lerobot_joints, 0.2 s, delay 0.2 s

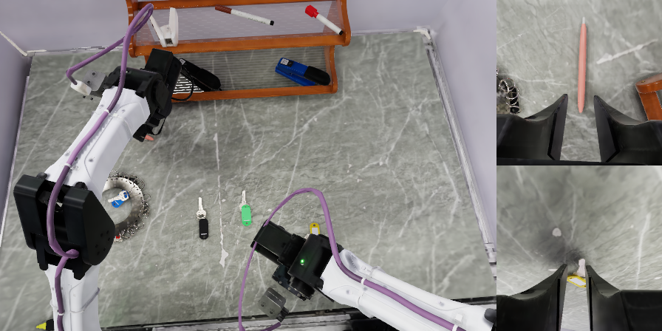R joints 53 94 49 -47 -1 -90, 174 -128 19, -2 -2 -100, 60 80 -3, 24. L joints -17 140 123 -69 -45 -83, 491 248 67, 26 66 -71, 92 -39 -1, 36. Camera 147 -5 748, 31 -1 -95, -7 -100 -1
{"right_j1.pos": 53.4, "right_j2.pos": 94.0, "right_j3.pos": 49.0, "right_j4.pos": -47.0, "right_j5.pos": -0.5, "right_j6.pos": -89.6, "right_grip.pos": 27, "left_j1.pos": -17.3, "left_j2.pos": 140.0, "left_j3.pos": 122.9, "left_j4.pos": -69.0, "left_j5.pos": -45.2, "left_j6.pos": -82.8, "left_grip.pos": 40}

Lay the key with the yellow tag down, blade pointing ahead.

{"right_j1.pos": 52.9, "right_j2.pos": 95.9, "right_j3.pos": 47.1, "right_j4.pos": -41.6, "right_j5.pos": -0.2, "right_j6.pos": -88.1, "right_grip.pos": 26, "left_j1.pos": -17.3, "left_j2.pos": 140.0, "left_j3.pos": 122.9, "left_j4.pos": -69.0, "left_j5.pos": -45.2, "left_j6.pos": -82.8, "left_grip.pos": 40}
